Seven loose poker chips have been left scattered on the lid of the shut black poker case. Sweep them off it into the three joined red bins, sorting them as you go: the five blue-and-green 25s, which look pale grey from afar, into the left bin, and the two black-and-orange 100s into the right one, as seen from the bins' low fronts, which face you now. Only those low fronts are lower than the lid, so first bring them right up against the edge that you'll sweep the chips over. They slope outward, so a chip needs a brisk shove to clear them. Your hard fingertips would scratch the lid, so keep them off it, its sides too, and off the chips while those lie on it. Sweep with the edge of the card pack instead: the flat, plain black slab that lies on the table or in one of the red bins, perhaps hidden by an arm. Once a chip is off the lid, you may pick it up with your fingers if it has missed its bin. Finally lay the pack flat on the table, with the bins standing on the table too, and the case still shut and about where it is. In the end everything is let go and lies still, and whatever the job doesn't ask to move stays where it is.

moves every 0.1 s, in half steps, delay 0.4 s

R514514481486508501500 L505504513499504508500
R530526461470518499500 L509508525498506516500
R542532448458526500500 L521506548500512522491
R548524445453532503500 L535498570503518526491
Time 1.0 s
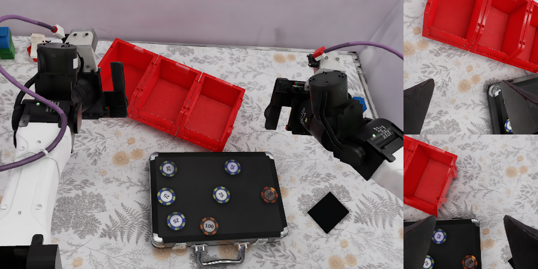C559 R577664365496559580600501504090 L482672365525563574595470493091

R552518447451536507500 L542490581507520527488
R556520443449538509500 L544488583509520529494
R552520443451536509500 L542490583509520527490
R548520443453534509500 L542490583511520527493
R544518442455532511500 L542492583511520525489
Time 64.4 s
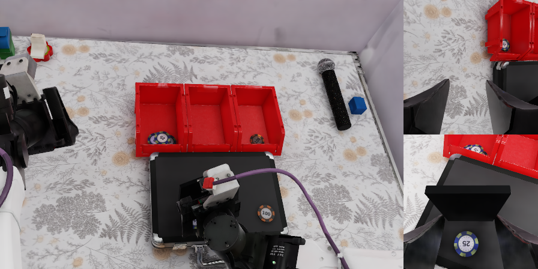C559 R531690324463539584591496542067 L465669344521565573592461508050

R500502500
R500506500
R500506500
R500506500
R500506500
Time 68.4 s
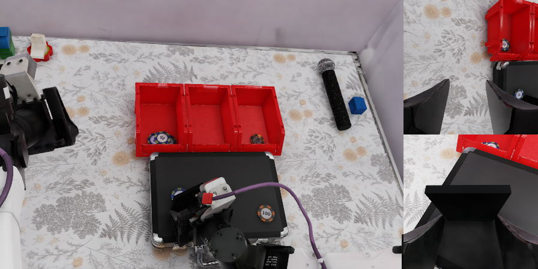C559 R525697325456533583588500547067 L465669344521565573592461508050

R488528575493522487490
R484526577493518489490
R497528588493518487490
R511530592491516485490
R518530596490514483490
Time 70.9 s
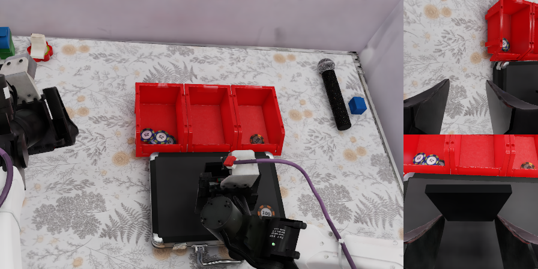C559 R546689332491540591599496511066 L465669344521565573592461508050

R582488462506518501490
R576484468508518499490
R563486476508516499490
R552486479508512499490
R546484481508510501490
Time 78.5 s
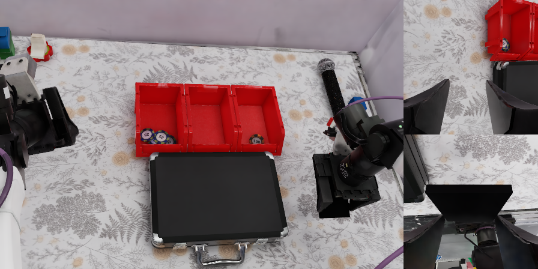C559 R607687320506600500599494509067 L465669344521565573592461508050

R495510485477500512490
R497510488479502512490
R497510486479502512490
R493508487480502514490
R489506487482502514490
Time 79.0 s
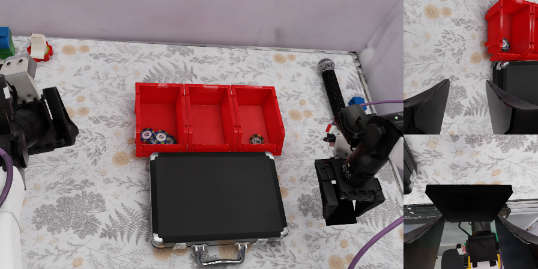C559 R610689318508599488599493510067 L465669344521565573592461508050

R487502489486500515490
R485500488489500513490
R485500488489500513490
R485500488489502513490
R487500491489502513490
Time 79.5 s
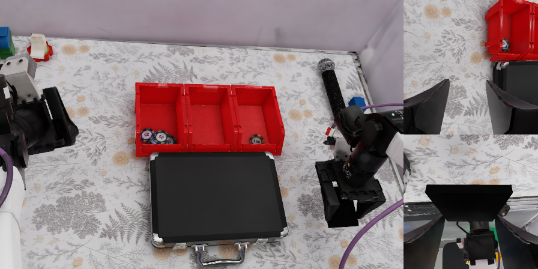C559 R612690317508598483599494510067 L465669344521565573592461508050

R488500495493502509490
R492498499495500508490
R494496501
R498496504
hold
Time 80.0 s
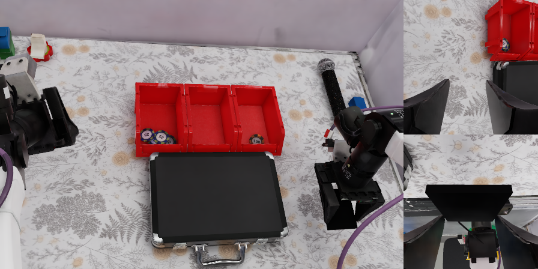C559 R611691316504597478600498509067 L465669344521565573592461508050

hold
hold
hold
R503520512504500498490
R506540523506500501490
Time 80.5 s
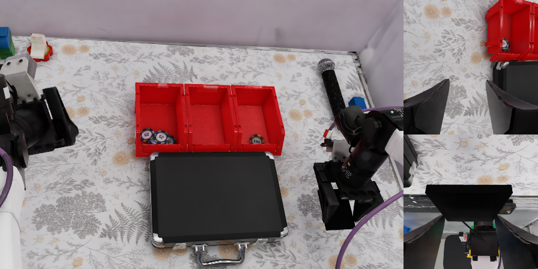C559 R610690316501597477600501510067 L465669344521565573592461508050

R506568521
R505592513502500500490
R502598502
R502600498498498498490
R503600494498498498490
R503578494
R500562496
R500546504
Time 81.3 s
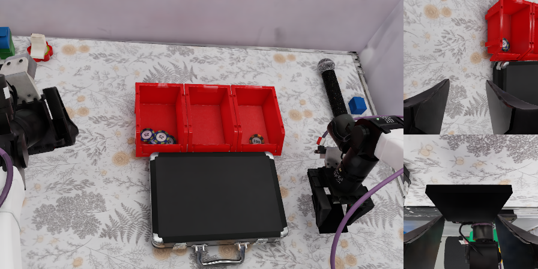C559 R611703316502597475600501509067 L465669344521565573592461508050

R500540500504498498490
R503540492498498498490
R503532488
R503522490
R501514492500498498525
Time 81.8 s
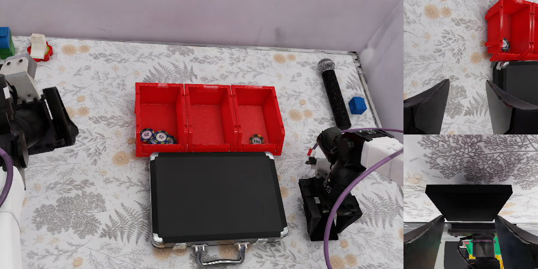C559 R611713316502597474600501509067 L465669344521565573592461508050

R501512492500498498525
R503510490500498498524
R503510492
R503510492
R500506498
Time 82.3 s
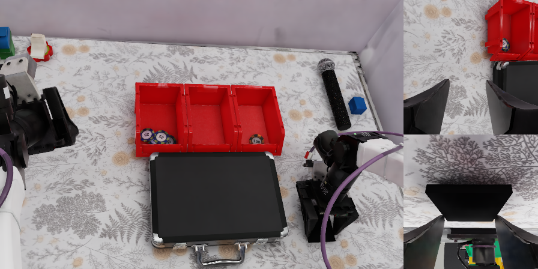C559 R611716315502596473600501509088 L465669344521565573592461508050

hold
R503470494498500500500
R503438486494500497500
R503408490506500499500
R502386504524500500500
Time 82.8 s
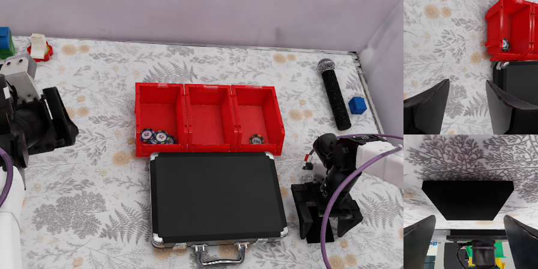C559 R612717314502596472600501509090 L465669344521565573592461508050

R501380508538500502500
R502388504542502502500
R498400500542502502500
R496408500540500504500
R496434500528502501500
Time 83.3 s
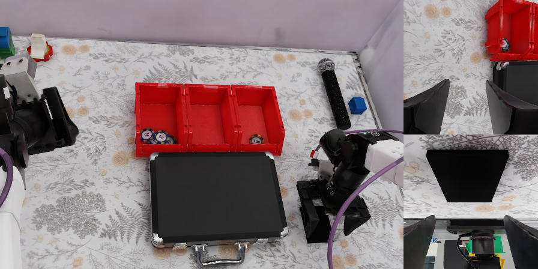C559 R612706314501598480600501509090 L465669344521565573592461508050

R498458500516502500500
R500478504506504499500
R497486506
R497486508
R497486508
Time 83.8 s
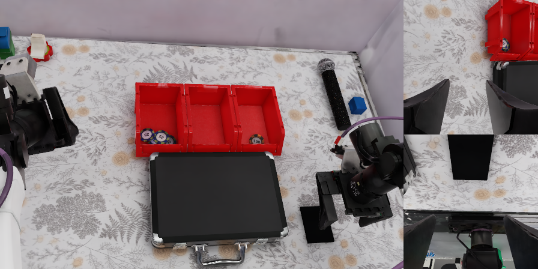C559 R612692313499600502599501511090 L465669344521565573592461508050

R497486508
R497490506
R498496502
hold
hold
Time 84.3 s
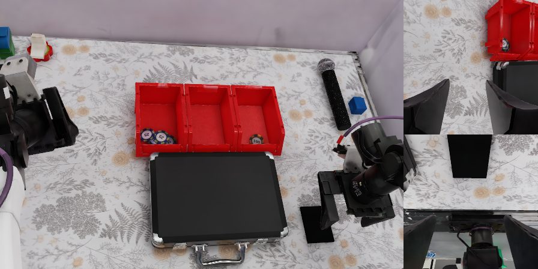C559 R612691314499600502600500510090 L465669344521565573592461508050

hold
hold
hold
hold
hold
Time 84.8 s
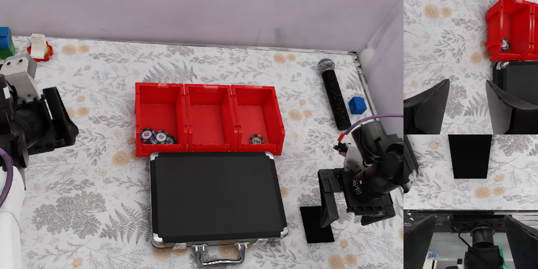C559 R611690314500600503600500509090 L465669344521565573592461508050

hold
hold
hold
hold
hold
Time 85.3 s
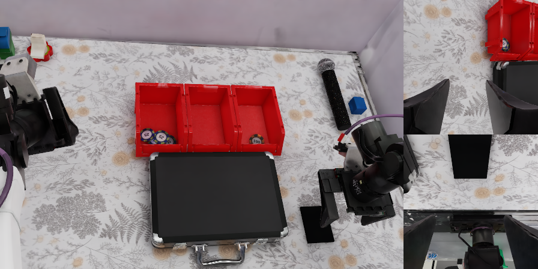C559 R611690314500600503600500509090 L465669344521565573592461508050

hold
hold
hold
hold
hold
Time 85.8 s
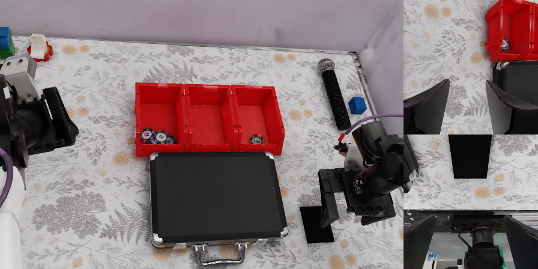C559 R611690314499600503600500509090 L465669344521565573592461508050

done
